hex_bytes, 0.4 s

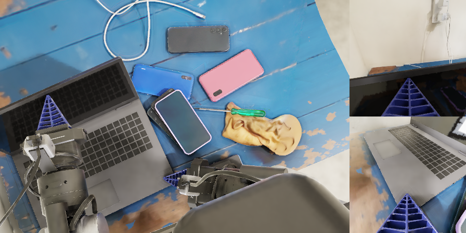R -20 977 1, -87 48 10, 9 -3 100, 0. L -258 756 160, -24 6 97, 97 0 24, 0. Camera 997, 0 99 16, 100 0 0

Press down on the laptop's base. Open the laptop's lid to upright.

800800800800800800FFF7F67E78708028007F4FFF
